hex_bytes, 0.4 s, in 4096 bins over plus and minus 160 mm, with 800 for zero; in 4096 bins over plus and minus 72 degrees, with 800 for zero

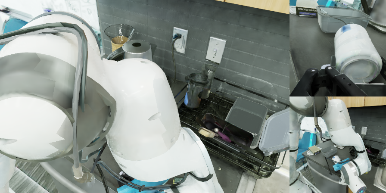R -42 658 424, -42 21 88, 88 -14 45, 71. Camera 695, 0 66 75, 100 0 0

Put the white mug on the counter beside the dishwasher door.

8008027FF800800800A72
